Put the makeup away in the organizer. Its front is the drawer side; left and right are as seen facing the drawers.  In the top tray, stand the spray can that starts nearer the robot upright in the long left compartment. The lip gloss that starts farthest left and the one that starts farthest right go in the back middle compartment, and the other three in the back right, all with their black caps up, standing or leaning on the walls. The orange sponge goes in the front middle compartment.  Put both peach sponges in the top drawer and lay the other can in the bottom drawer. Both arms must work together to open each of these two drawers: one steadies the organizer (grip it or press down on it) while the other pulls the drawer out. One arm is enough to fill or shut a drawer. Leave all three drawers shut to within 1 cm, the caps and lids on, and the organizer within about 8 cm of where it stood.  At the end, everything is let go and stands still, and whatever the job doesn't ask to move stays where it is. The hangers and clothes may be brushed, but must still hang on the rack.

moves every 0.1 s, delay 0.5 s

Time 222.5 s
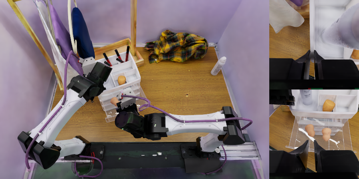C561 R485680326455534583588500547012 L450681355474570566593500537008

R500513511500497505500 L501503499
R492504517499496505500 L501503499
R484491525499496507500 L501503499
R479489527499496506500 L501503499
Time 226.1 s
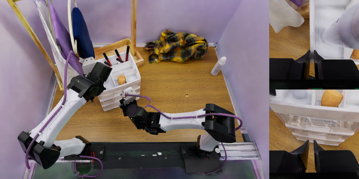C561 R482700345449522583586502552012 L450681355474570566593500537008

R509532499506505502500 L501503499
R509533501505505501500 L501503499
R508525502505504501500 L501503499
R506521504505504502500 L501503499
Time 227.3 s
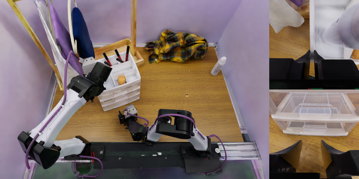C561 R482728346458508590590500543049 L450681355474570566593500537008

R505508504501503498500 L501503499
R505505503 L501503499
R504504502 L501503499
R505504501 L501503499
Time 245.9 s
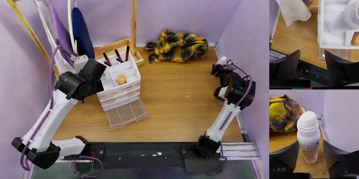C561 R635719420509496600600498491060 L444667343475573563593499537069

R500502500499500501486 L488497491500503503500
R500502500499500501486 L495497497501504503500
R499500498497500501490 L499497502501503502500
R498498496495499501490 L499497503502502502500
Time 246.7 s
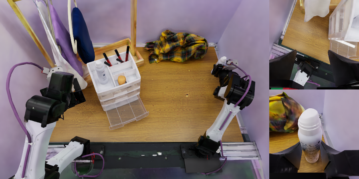C561 R635720421510498599599499490043 L428665330474573564592499539084

R471465479493492488490 L499496504503499500500
R466466480494490486490 L499496503503499500500
R464472479494489486490 L499497502
R462480476493489486490 L499498501
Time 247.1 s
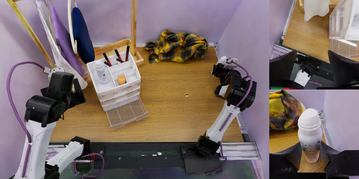C561 R634720418510508599599498490043 L428666330474573563593501537084

R458479476493489485490 L499498500
R457477476494488485490
R459479476495489485490
R460482475494489485490
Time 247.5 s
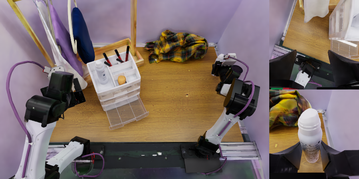C561 R625711414504517598599487498043 L428665331474572565593500537084

R461487474494490485490
R462491474494490486490
R461494472494490486490
R461495472494489486490
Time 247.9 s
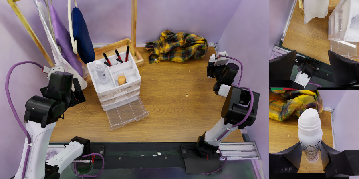C561 R611706408495526596596476512043 L428665331474571565593500537084

R463495473494490487490
R463497473494489487490
R464499472494489487490
R466500472494489487490
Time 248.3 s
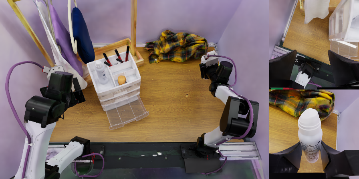C561 R599703402488535593591466524043 L428665331474571565593500537084

R466501471494489487490
R466502471494489488490
R470501474495490489490
R470501474495489489490
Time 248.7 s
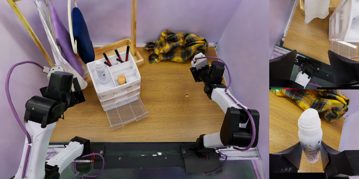C561 R585702395482544588582458538043 L428665331473571565593500537084

R470500474495489488490
R472497477496490489490
R471493478497489489490
R470489480498489490490
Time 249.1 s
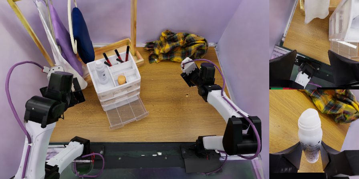C561 R573704387476554581571453553043 L428665331473571565593500538084

R474485484500490491490
R471485483500489491490
R470487482499489491490
R473488485499490492490
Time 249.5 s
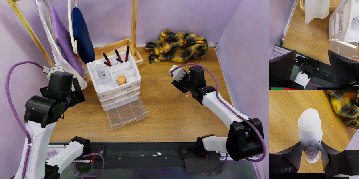C561 R562709377473566570558453567043 L428665331473571565593500538084

R471490484498489491490
R470495484497490489490
R473497485497491490490
R469497484497490490490
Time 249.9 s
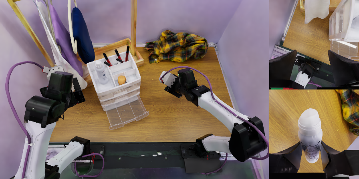C561 R552709370471573562543451576043 L428665331473571565593500538084

R470496485497490490490
R469495486497491491490
R464496486497490491490
R465497486497491491490
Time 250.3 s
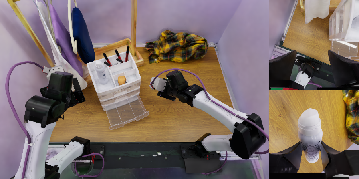C561 R541708363471579554526452584043 L428665331473571565593500538084

R463497486497491490490
R461499486497491491490
R461500486497492491490
R462501487497493491490
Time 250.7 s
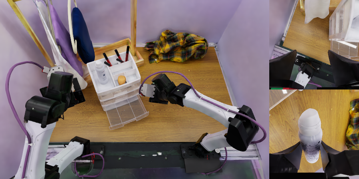C561 R530709357473584546509454588043 L428665331473571565593500538084

R475500491498496493490
R475501492498497493490
R474502492497496493490
R465504492497495492490
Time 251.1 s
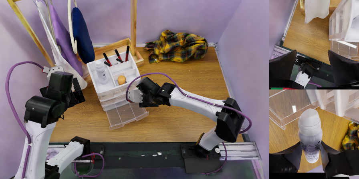C561 R516710352476589539492458590043 L428665331473571565593500538084

R472504493497496494490
R478506494497496493490
R484505496496497493490
R481504498496497494490
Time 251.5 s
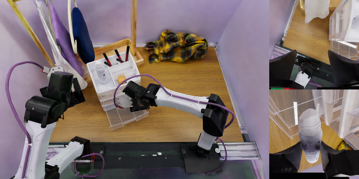C561 R506711349481592535480462590043 L428665331473571565593500538084

R481505496497496495490
R487505494496496495490
R494502494497497496490
R495500497497497497490
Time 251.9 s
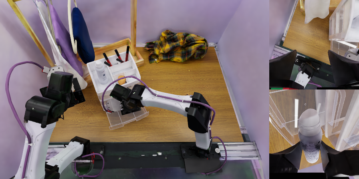C561 R495714347485594530472467590043 L428665331473571565593500538084

R496500498497497498490
R494501498497497498490
R493503498497497498490
R493503497497497498490
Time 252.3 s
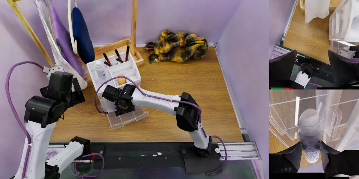C561 R489717347489595528468470590043 L428665331473571565593500538084

R493503496497497498490
R495501496497498499490
R498499497498498499490
R500498497
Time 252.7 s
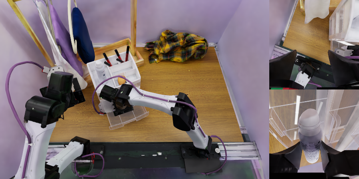C561 R487717347490596527466471590043 L428665331473571565593500538084

R501497497
R501497498
R500498498
R500498498
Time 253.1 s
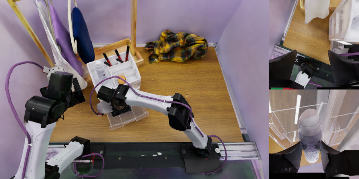C561 R485719347491596526464473589043 L428665331473571565593500538084

R500498499
hold
hold
hold
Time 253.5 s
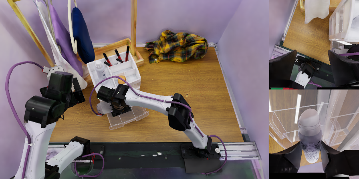C561 R485718347492596525463473589043 L428665331473571565593500538084

hold
hold
R497503501500501502490
R494507502501501503490
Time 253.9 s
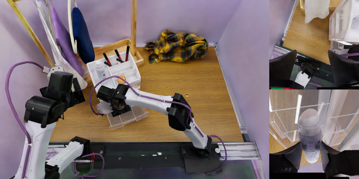C561 R485718346491597524463474589043 L428665331473571565593500538084

R494517502501501503490
R494526502501501503490
R498537500
R502542499500501500490
R501538499500501500490
R500533500
R499527501500501501490
R501523500
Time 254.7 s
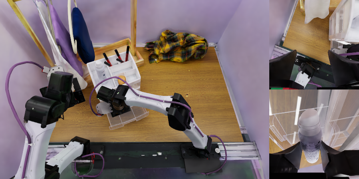C561 R484722347490596525463473589043 L428665331473571565593500538084

R501518500
R502515500
R503513500500501499514
R503513499499501498509
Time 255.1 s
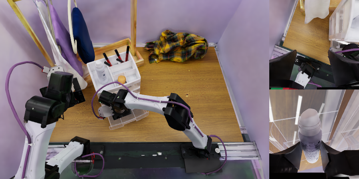C561 R485730346490596524463474589043 L428665331473571565593500538084

R504513499499501498508
R504512499
R504510499
R503506499
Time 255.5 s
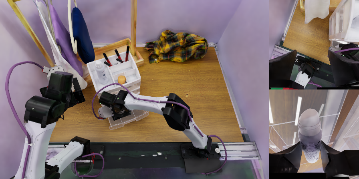C561 R484731346489596525463473589043 L428665331473571565593500538084

R502502500
R504494499500500499500
R508487497499500497500
R508474496499500497500
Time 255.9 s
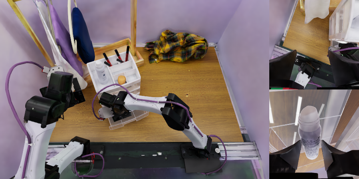C561 R485734346491597524463474589052 L428665331473571565593500538084

R508462496
R501448499502501501500
R495437502504501505500
R494435493509501509500
R495432484513500512500
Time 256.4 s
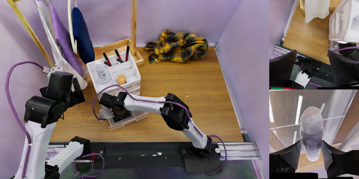C561 R486735346492597523462475589052 L428665331473571565593500538084

R500442468515498513500
R504456459516497513500
R505472463515498513500
R503488468515499513460
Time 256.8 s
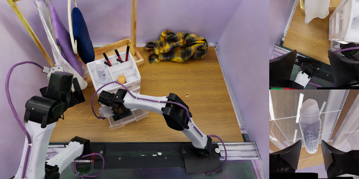C561 R485727346493597524463475589052 L428665331473571565593500538084

R500497472515499515460
R499499475515499516470
R499503477515498516500
R497505482514497517500
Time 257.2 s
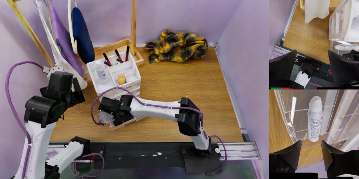C561 R487716333484593534459462583052 L428665331473571565593500538084

R497508486514497516500
R497511495512497513500
R494510502512497512500
R487500514509498511500
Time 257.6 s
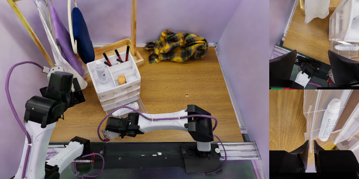C561 R491723322478588542455452576012 L428665331473571565593500538084

R482492522508499509500
R476486530506499508500
R476487536505500506500
R475489543504500504500
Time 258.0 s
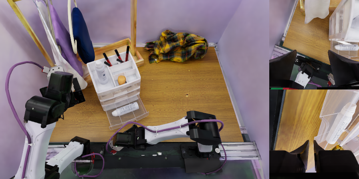C561 R496732317471583548454444569012 L428665331473571565593500538084

R471487544503499504500
R467485545503498505500
R466484546503498506500
R467484546503498506500
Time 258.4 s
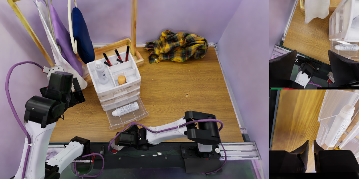C561 R494734323468580551456439566012 L428665331473571565593500538084

R467484546502498506500
R469483542502498506500
R471483538503498506500
R475483530503498505500
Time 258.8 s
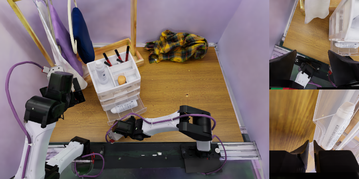C561 R490735335470580552456440566012 L428665331473571565593500538084

R477483525503498505500
R479483521503498505500
R482483519503498505500
R485484515502499505500
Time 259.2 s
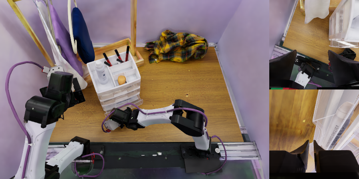C561 R485735347470580552457439567012 L428665331473571565593500538084

R486484512502499505500
R486484510502499505500
R487484509503499505500
R487484508503499505500
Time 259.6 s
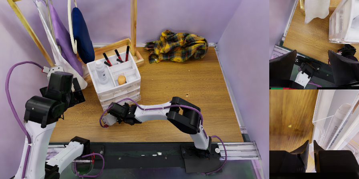C561 R482735352469579553457439566012 L428665331473571565593500538084

R487484508503500505500
R490485503503501505500
R495488497502502505500
R505493485501502502500
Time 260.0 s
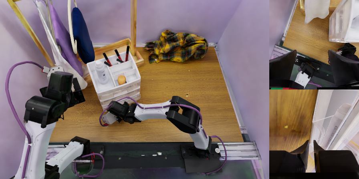C561 R482735353469579552457439566012 L428665331473571565593500538084

R512495475
R523491467501501500500
R533485461500501499500
R530480470
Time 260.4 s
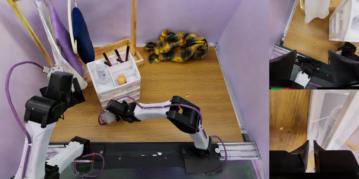C561 R479732354466578553458437565011 L428665331473571565593500538084

R535470475501504502540
R544467476501504500540
R549471477500503499540
R545473479500503499536
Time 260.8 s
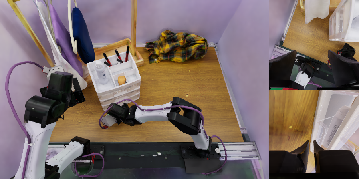C561 R482733347466579552455438565011 L428665331473571565593500538084

R532484486500503499531
R524498490500503496518
R520508491499503495500
R519510492499502494500
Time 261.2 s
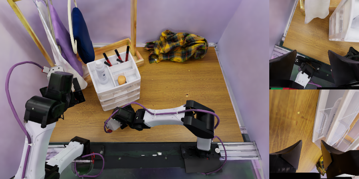C561 R490722341463576553458435564054 L428665331473571565593500538084

R518510493499502495500
R517509493499502495500
R515507494499502496500
R508500496
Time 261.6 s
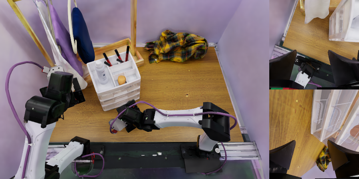C561 R493716339461575554461434564085 L428665331473571565593500538084

R503496499
R500496500
R499498501
hold
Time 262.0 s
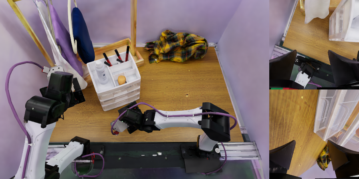C561 R497719338465577553458437565085 L428665331473571565593500538084

hold
hold
hold
hold
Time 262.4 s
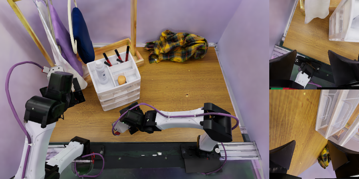C561 R498718337465577554459436565085 L428665331473571565593500538084

hold
hold
hold
hold
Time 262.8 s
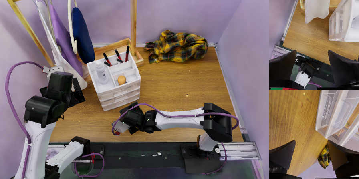C561 R498718337465577554459436565085 L428665331473571565593500538084

hold
hold
hold
hold
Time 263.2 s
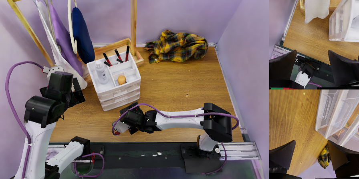C561 R498718337465577554459436565085 L428665331473571565593500538084

done
